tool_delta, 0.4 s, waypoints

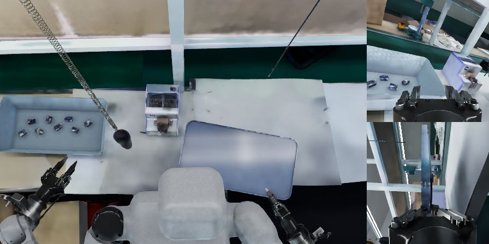R 310 1558 119, -53 -7 84, -1 100 7, 8. L -406 1492 219, 47 35 81, 86 -38 -33, 45. Camera 1654, 0 97 24, 100 0 0

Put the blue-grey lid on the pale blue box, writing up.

R431469632516484482493 L462577483480528459499
